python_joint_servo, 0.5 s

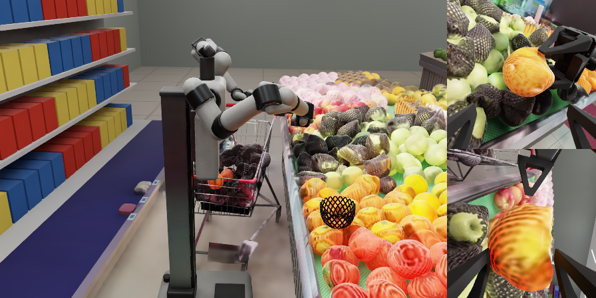R joints 51 158 83 -118 24 -27 7, 421 123 137, 3 95 -30, 10 29 95, 63. L joints -64 110 -103 -130 83 -33 -37, 360 219 132, 74 -67 -9, -59 -71 39, 88. Torso joints 640. Base. Camera 148 -1679 628, -3 94 -34, 100 3 0
right.servo_j([0.889, 2.754, 1.443, -2.067, 0.419, -0.472, 0.130])
right.gripper.move(0.063)
left.servo_j([-1.123, 1.918, -1.802, -2.266, 1.444, -0.569, -0.647])
left.gripper.move(0.088)
torso.move(0.640)
base.move(0.000, 0.000, 0.000)

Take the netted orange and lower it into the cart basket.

right.servo_j([0.913, 2.796, 1.449, -2.033, 0.372, -0.471, 0.159])
right.gripper.move(0.052)
left.servo_j([-1.123, 1.887, -1.791, -2.267, 1.444, -0.569, -0.618])
left.gripper.move(0.090)
